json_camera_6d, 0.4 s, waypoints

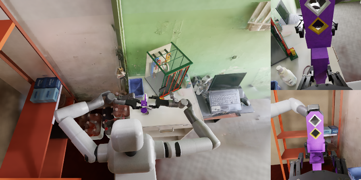R 114 90 1095, -99 -8 -10, 2 -86 51, 63. L 44 121 1146, 91 23 34, -2 86 -52, 30. Camera 1241, -1 -52 -85
{"right": {"position": [0.114, 0.090, 1.095], "rotation": [0.127, -0.507, -0.853, 0.015, -0.859, 0.513], "gripper": 0.063}, "left": {"position": [0.044, 0.121, 1.146], "rotation": [0.407, -0.464, -0.787, -0.023, 0.856, -0.517], "gripper": 0.030}}

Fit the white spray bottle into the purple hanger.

{"right": {"position": [0.129, 0.091, 1.122], "rotation": [-0.047, -0.541, -0.839, 0.101, -0.839, 0.535], "gripper": 0.064}, "left": {"position": [0.044, 0.121, 1.145], "rotation": [0.407, -0.464, -0.787, -0.024, 0.856, -0.517], "gripper": 0.000}}
